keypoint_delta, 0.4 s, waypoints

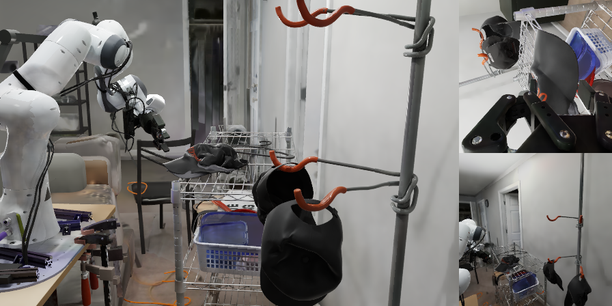R -229 344 1577, 53 42 -74, -9 89 44, 57. Camera 417, 0 23 97, 100 0 0

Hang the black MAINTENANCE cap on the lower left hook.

R498627492525391533542389462
